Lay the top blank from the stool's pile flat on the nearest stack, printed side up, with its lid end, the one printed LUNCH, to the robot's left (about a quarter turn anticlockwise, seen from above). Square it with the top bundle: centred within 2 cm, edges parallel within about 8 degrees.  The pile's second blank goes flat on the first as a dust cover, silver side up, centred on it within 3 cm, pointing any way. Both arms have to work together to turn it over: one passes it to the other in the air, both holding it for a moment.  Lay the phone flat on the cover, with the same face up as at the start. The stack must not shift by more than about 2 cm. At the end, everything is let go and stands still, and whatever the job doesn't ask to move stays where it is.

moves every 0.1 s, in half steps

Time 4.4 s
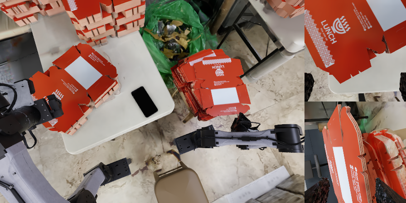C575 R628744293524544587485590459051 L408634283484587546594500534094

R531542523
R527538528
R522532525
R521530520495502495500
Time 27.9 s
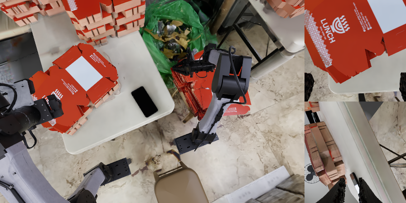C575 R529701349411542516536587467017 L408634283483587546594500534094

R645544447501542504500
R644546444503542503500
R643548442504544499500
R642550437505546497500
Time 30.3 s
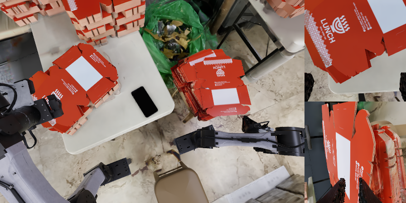C575 R633738290499546589504589454017 L408634283483587546594500534094

R492518500506504510500
R492518500505504512500
R491516502505502512500
R494508500506502510500
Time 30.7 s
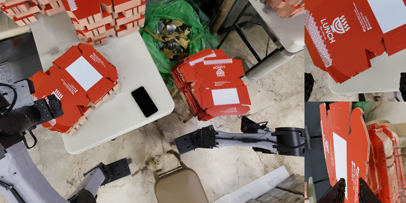C575 R632741290499546589503589454017 L408634283483587546594500534094

R496500501504502507500
R494494500505502505500
R491496502502502507500
R491498502502500507500
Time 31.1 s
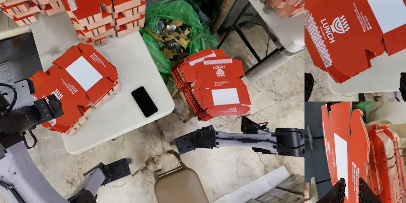C575 R633740290499544590501590456017 L408634283483587546594500534094

R492500500
R494500500
hold
hold
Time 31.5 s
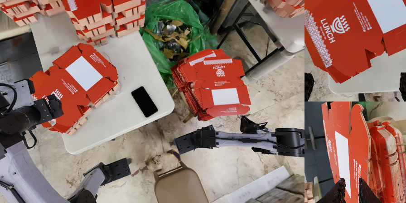C575 R631740290498544590499590456017 L408634283483587546594500534094

hold
hold
R501508502499500498533
R502514507499500498533
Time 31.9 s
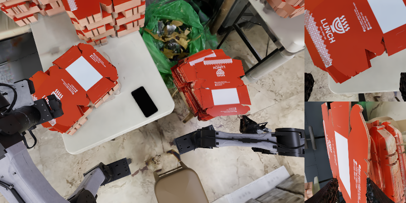C575 R631740290498544590498590456041 L408634283483587546594500534094

R505530514499500498517
R506546522
R511550528
R515546535500498492500
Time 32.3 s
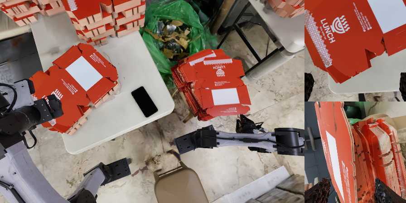C575 R630747292497544590495590456049 L408634283483587546594500534094

R519534536499498489500
R522524533499500487500
R522520527499500489500
R516520523501500490500
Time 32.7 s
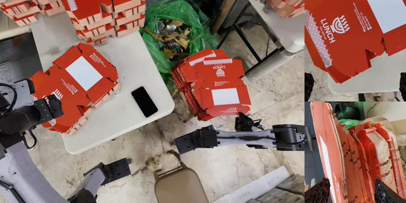C575 R631751296497544590497590456049 L408634283483587546594500534094

R510522517500500494500
R509520513500500492500
R514510510500500492500
R516504511501500490500
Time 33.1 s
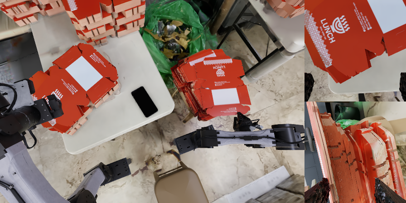C575 R631754296498543590496590456049 L408634283483587546594500534094

R514504508498498491500
R512504509498498491500
R510504509498498491500
R508504508500498494500
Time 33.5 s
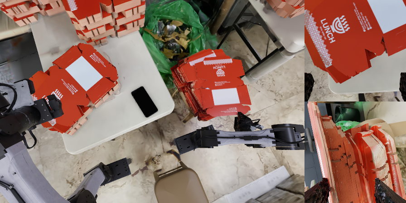C575 R632754297499543590497590457049 L408634283483587546594500534094

R504504507500498494500
R503502505
hold
hold
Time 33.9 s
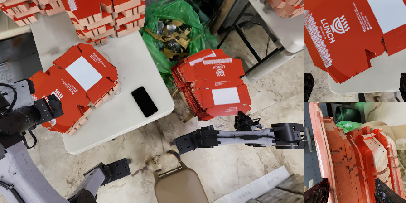C575 R633754298499543590500590457049 L408634283483587546594500534094

hold
R497502497
R497502497
R497502497
R496502499
R496502499
R497502497
R496502499
R496502499
R496502499
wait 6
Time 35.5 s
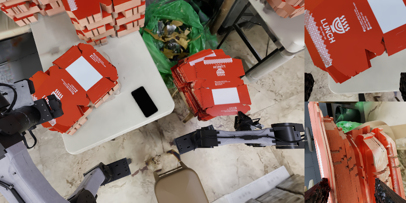C575 R632754298499543590500590457049 L408634283483587546594500534094

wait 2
R501500496
R504500495498502499500
R505500491
R506500487498504499500
R511500482498506499500
R513500477498508499500
R514500481498506499500
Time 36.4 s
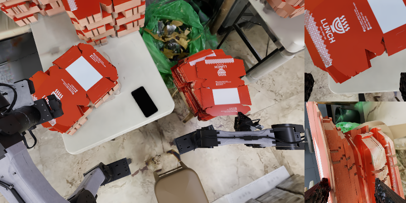C575 R632754297500543590499590457049 L408634283483587546594500534094

R510498486
R508498492
R508498492
R508498492
R508498492
R508498494
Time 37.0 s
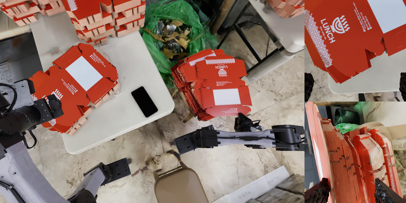C575 R633754295501544590498590456049 L408634283483587546594500534094

R507498496
R507498498
R506498500
R506498500
R506498500
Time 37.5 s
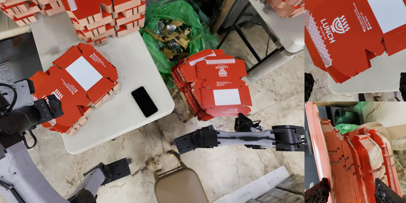C575 R633754295501544590498590456049 L408634283483587546594500534094

R504498499
R504498499
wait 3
R503498497
R504498493
R504498485
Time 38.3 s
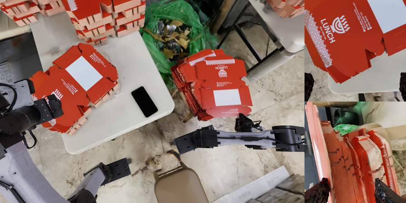C575 R634754295502544590498590456049 L408634283483587546594500534094

R504498478
R501500473
R497500472
R492502475
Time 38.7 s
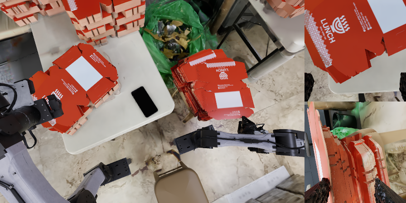C575 R637754290504545589500589455049 L408634283483587546594500534094

R485504477505498505500
R481506480506498508500
R478508482506498508500
R480506482506498508500
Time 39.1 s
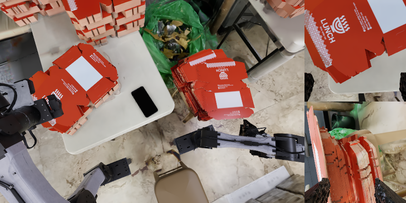C575 R639754284504546589500589454049 L408634283483587546594500534094

R482504483506498508500
R481504493506496508500
R479504502506496508500
R475488510506498508500
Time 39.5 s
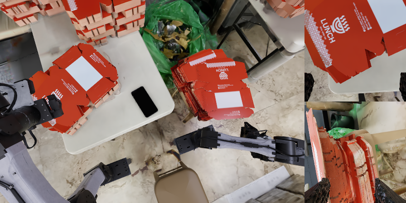C575 R639754281504546588501589453049 L408634283483587546594500534094

R476472512508498508500
R478460513508500508500
R480446511507500506500
R489448509506500502500
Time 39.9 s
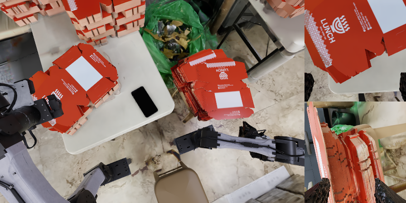C575 R636752281502546589498589454049 L408634283483587546594500534094

R498456508
R500468508
R493476509506500502500
R491476510506500502500
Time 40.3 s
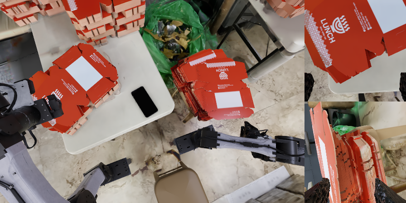C575 R637750281502546589498589454049 L408634283483587546594500534094

R493476509506500502500
R495478509506500502500
R502482507
R500488506
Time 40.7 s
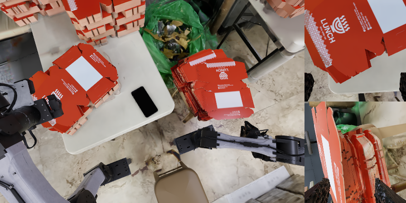C575 R636748281502546589498589454049 L408634283483587546594500534094

R500492506
R498494506
R501496504
hold
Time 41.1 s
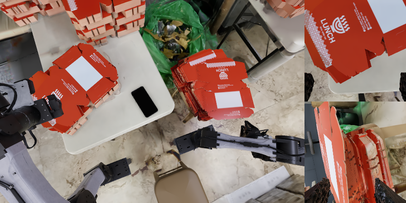C575 R636747282502544590497590456049 L408634283483587546594500534094

hold
hold
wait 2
R505500505
R507500512
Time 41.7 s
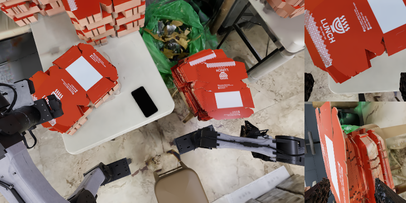C575 R636747282502544590497590456049 L408634283483587546594500534094

R512498524
R517498536
R524498540
R531498540
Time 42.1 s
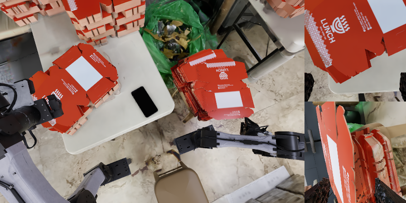C575 R636746287500543590497590457049 L408634283483587546594500534094

R533498538499504496500
R536498537499506496500
R533498538500506494500
R531498540500504494500
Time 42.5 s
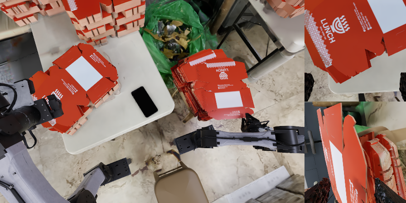C575 R638746293500544590496590456049 L408634283483587546594500534094

R520498539500504494500
R512498539500504494500
R503498534500506494500
R502498532500506492500
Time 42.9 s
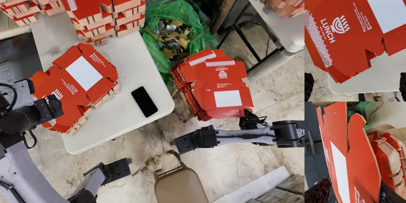C575 R636746299499544590495590456049 L408634283483587546594500534094

R505498526501504490500
R510496524501504490500
R519496515501504488500
R520494510501504490500
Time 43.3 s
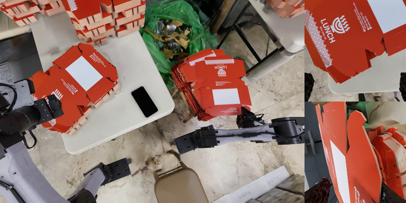C575 R633746303499544590494590456049 L408634283483587546594500534094

R524494504501504490500
R522494504501502490500
R520496503501502490500
R520496503500502492500
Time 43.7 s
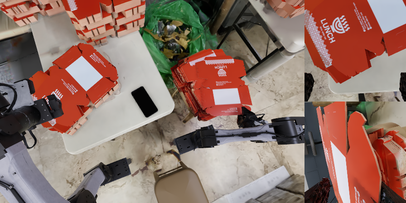C575 R634746303501544590495590456049 L408634283483587546594500534094

R516496502500502492500
R512498503500500494500
R508498502
R504500501
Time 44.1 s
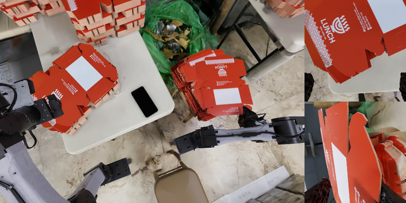C575 R636746303502544590497590456049 L408634283483587546594500534094

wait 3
R502510494
R501520490
R497530481
R495538472
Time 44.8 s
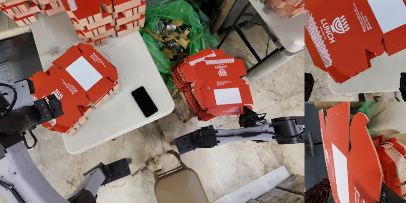C575 R637745303503544590499590456049 L408634283483587546594500534094

R491548471
R481560470500502508500
R472562480499500512500
R471560486499500512500
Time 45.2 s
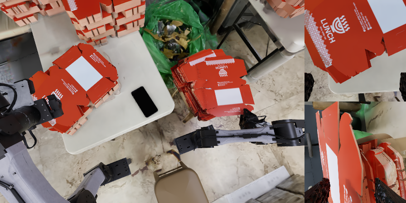C575 R639748301505544590502590456049 L408634283483587546594500534094

R474546489499500510500
R478540490500500508500
R480536490500500508500
R480534488500500508500
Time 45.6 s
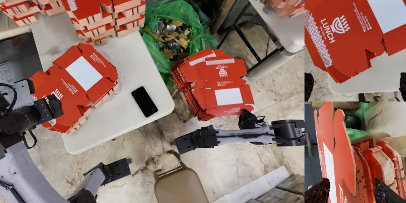C575 R638750300504544590502590456049 L408634283483587546594500534094

R480534488500500508500
R478534490499500510500
R477530492501500511500
R481518495500500508500
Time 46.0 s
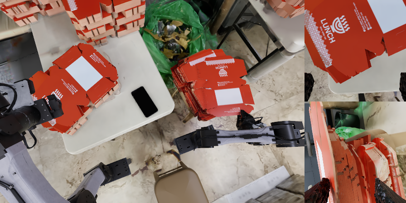C575 R636754299503544590499590456049 L408634283483587546594500534094

R492506498
hold
hold
hold
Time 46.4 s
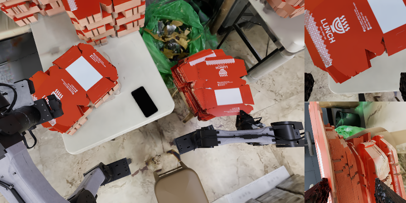C575 R635754299502543590499590457049 L408634283483587546594500534094

R502504499
R504504499
R509504498
R513504499
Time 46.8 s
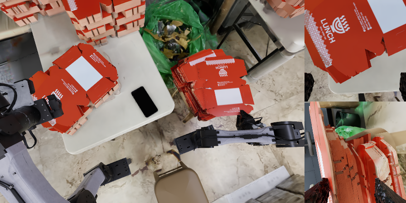C575 R636754299502543590499590457049 L408634283483587546594500534094

R513506499
R513506499
R506506500
R501506498
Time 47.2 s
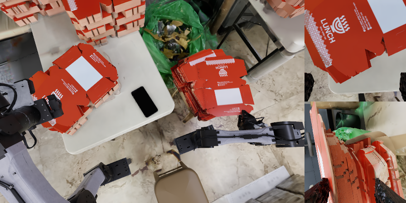C575 R639754299502543590499590457049 L408634283483587546594500534094

R498506499
R498506499
R498506499
R498504499
R498504499
R501504498
R501504498
R500504500
R501504498
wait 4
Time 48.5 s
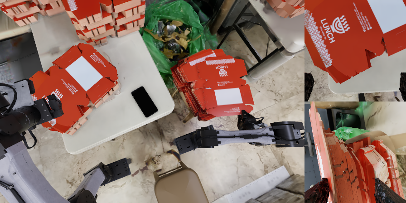C575 R638754299502543590499590457049 L408634283483587546594500534094

R500506500
R502508499
R504508499
R506506500
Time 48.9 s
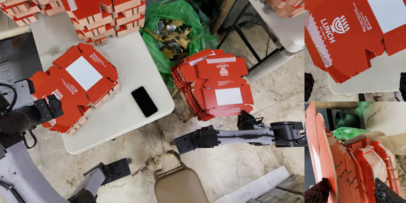C575 R639755299502543590499590457049 L408634283483587546594500534094

R508502500
R511500499
R513500499
R510500501
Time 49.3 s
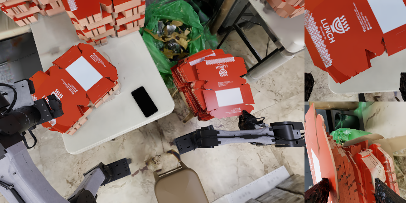C575 R641755299503544590499590456049 L408634283483587546594500534094

R504500501
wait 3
R497498503
R494500507
R492500512501496502500
R489500518
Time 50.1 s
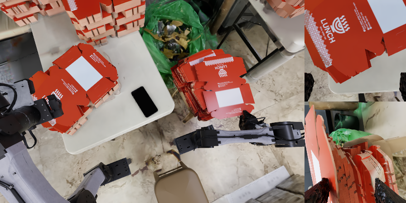C575 R641755299503544590499590456049 L408634283483587546594500534094

R489500518
R488498520501494502500
R489496518
R489492516
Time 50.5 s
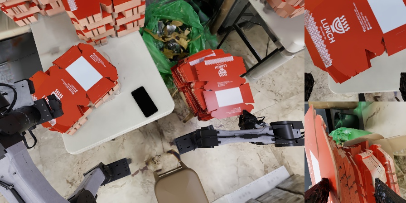C575 R641755300502544590499590456049 L408634283483587546594500534094

R488490513
R489486511
R489486511
R489486511
R489486511
R489486511
R489486511
R489486511
R491488510
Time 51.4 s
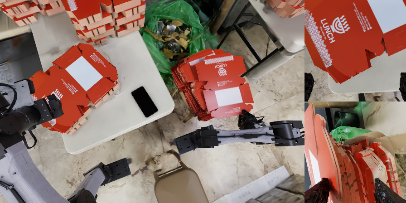C575 R639755301500544590498590456049 L408634283483587546594500534094

R496486507
R503486505
R508488502
R508490500
